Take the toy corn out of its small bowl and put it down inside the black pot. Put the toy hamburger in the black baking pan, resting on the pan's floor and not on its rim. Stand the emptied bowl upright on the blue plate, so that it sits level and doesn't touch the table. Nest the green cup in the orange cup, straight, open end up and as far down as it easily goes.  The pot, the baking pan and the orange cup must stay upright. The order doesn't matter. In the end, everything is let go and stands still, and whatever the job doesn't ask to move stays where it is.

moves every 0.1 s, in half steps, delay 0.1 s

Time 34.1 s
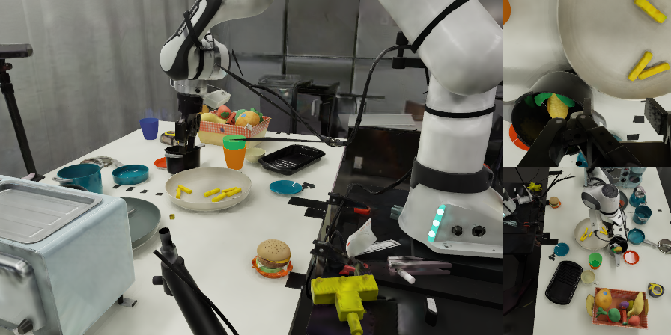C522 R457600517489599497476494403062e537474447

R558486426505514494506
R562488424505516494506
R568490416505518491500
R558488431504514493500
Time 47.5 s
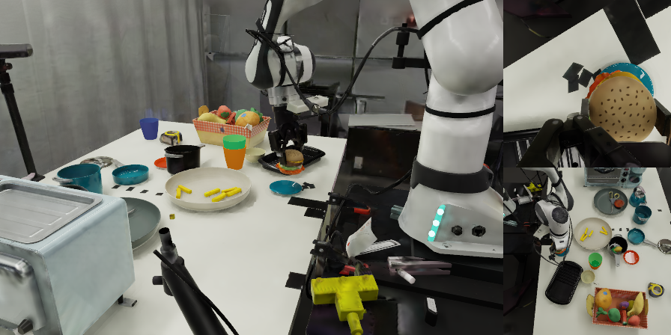C522 R535606513514598483426499433067e553457447

R519494573498498495490
R520494575496498494490
R520494580496498494490
R520494593496500495490
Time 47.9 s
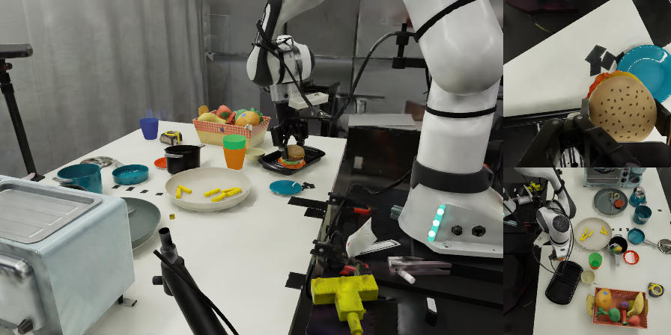C522 R538606524514598484426500433067e552461452

R516494574496500495490
R517494576496500495490
R515496580
R514496590
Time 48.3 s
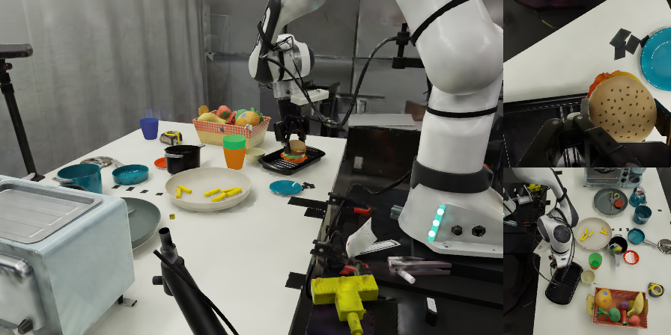C522 R540606534515598484426500433067e552465457

R511496571
R512498573
R512498578
R511496584
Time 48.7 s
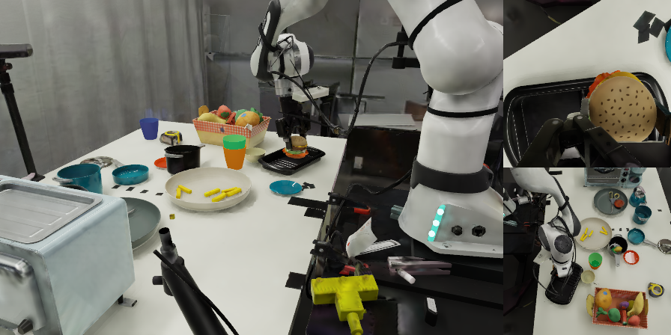C522 R543606545515597484426500433067e552471462

R508496572
R509498565
R507500557
R503500551
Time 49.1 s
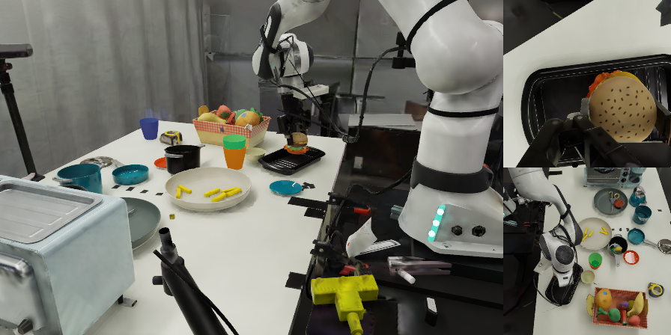C522 R545607557515597484426500433067e552477469

R504498545
R503496538
R502494530
R502494526
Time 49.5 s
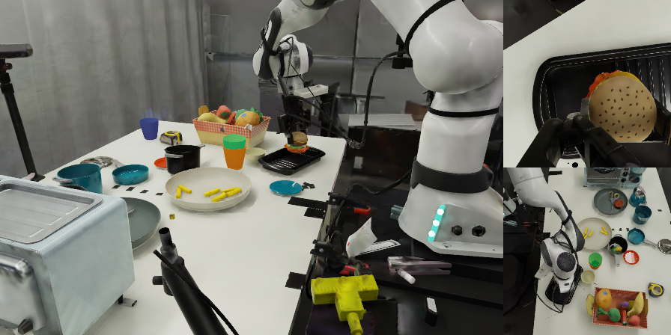C522 R546608563516597483426500433067e553482472

R503492524
R503492524
R503492524
R503490517
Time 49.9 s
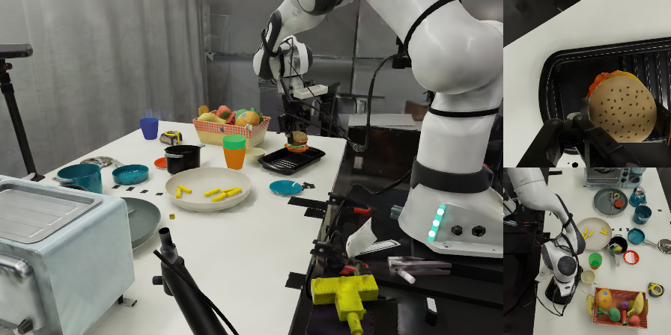C522 R546609566516597483426500433067e554484474

R501490512
R500488504
R499488502
R499488502
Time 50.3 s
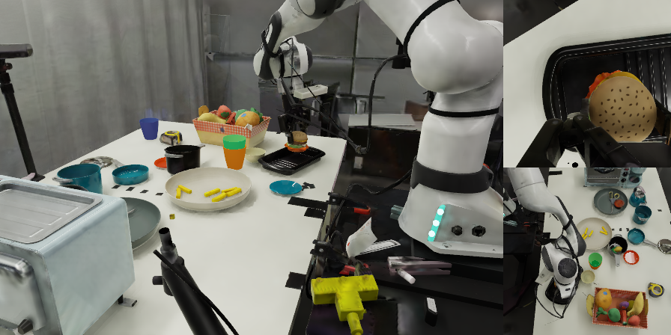C522 R546609568516597483426500433067e554486475

R502486501
R503488504
R504492502
R505496503
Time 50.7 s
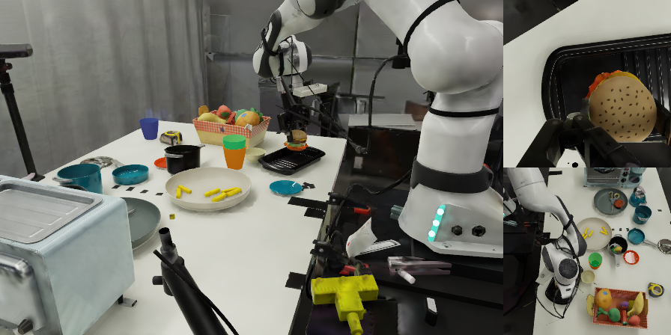C522 R546608568515597482426499433067e554486476

R504500500
R504500500
R504500500
hold
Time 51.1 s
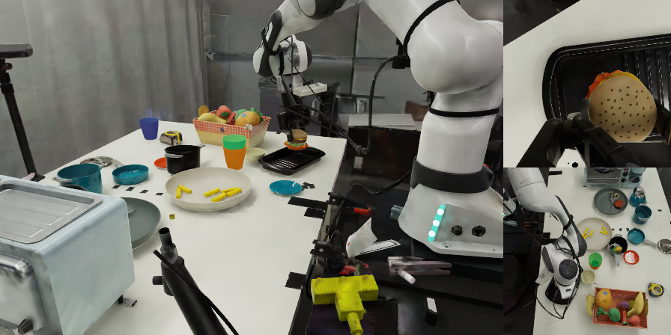C522 R546608568515597481426499433067e554486476

hold
hold
hold
hold
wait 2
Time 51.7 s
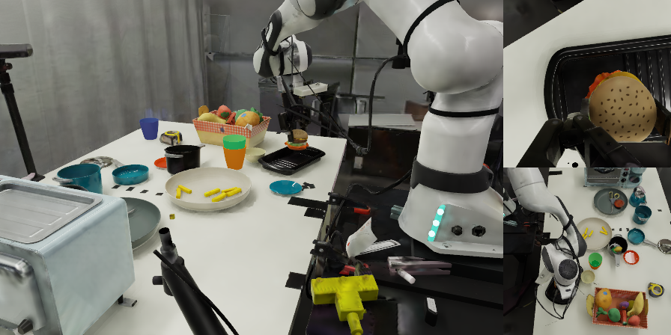C522 R546608568516597482426500433067e554486476

hold
R509502500
R519504498
R519510498
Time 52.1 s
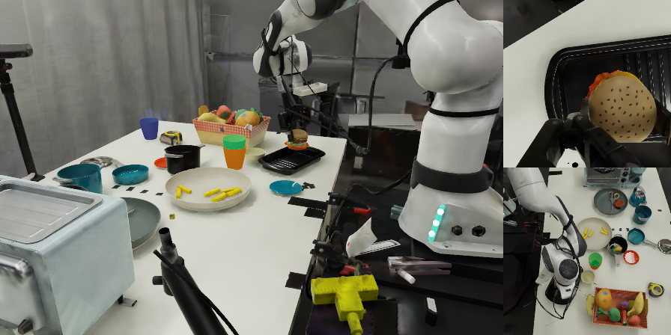C522 R547608568517597482426500433067e554486476

R515518497
R509532496
R506542496
R503546499
